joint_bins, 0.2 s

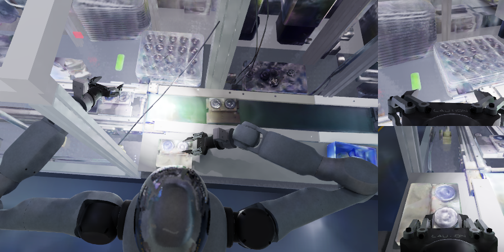R joints -150 -24 100 126 57 -17 -29, 298 2 39, 0 77 -64, 100 0 0, 43. L joints 86 -1 -54 -118 -95 31 -15, 541 326 137, 78 -21 -59, -27 -96 -2, 101. Camera 23 -21 1061, 34 1 -94, 6 -100 2

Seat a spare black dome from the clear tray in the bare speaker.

128 128 128 128 128 128 128 144 128 128 128 128 128 128 128 255
